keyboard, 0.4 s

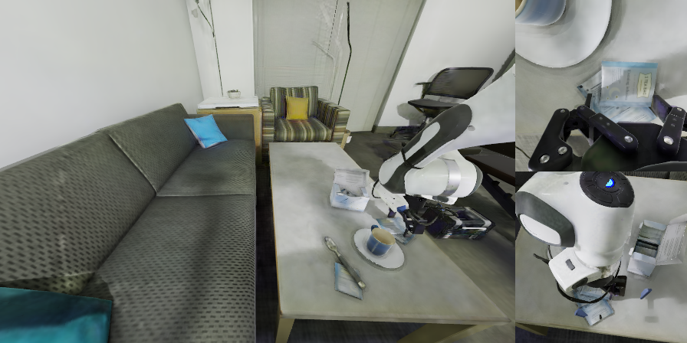R 519 507 393, 9 99 -8, 11 7 99, 88. Camera 521, -1 54 84, 100 2 0

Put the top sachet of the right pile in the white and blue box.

-
